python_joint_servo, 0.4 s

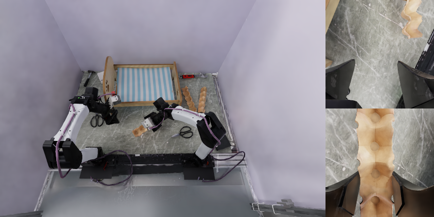R joints 44 95 60 -29 -37 -84, 215 10 78, -18 67 -72, 72 59 37, 51. L joints 0 70 59 -63 43 52, 221 207 164, 20 -69 -69, -88 -43 18, 76. Camera -193 -20 974, 51 -5 -86, 0 -100 6
right.servo_j([0.770, 1.666, 1.045, -0.514, -0.647, -1.468])
right.gripper.move(0.051)
left.servo_j([-0.005, 1.216, 1.024, -1.091, 0.754, 0.913])
left.gripper.move(0.076)

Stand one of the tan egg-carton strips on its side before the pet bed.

right.servo_j([0.797, 1.588, 0.918, -0.326, -0.578, -1.388])
right.gripper.move(0.048)
left.servo_j([-0.083, 1.321, 1.059, -1.070, 0.793, 0.899])
